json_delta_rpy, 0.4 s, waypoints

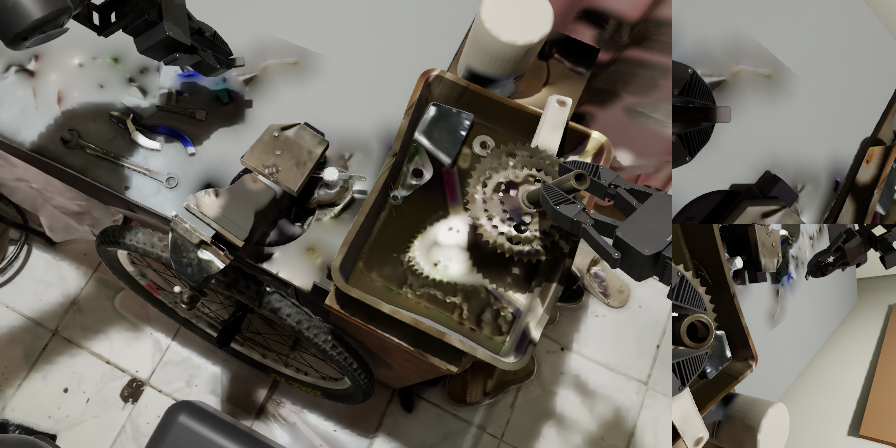R 581 -226 958, 34 84 -41, 93 -37 1, 29. L 587 264 868, 34 -38 -86, -79 -61 -5, 14. Camera 233 -100 1569, 28 13 -95, 46 -89 1

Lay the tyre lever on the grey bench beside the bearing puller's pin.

{"right": {"grip": 0.00}, "left": {"position": {"x": 8.8, "y": 59.7, "z": -61.3}, "rotation": {"roll": -0.2, "pitch": 0.1, "yaw": -3.7}, "grip": 0.00}}
